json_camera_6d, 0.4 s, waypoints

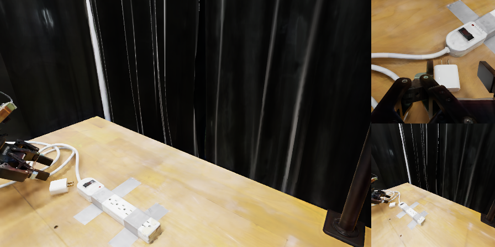R -373 123 604, 73 45 52, 35 40 -85, 61. Camera 451, 0 -90 -43
{"arm": {"position": [-0.373, 0.123, 0.604], "rotation": [0.588, -0.797, -0.137, 0.350, 0.404, -0.845], "gripper": 0.061}}

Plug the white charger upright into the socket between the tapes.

{"arm": {"position": [-0.360, 0.174, 0.639], "rotation": [0.586, -0.801, -0.126, 0.358, 0.395, -0.846], "gripper": 0.062}}
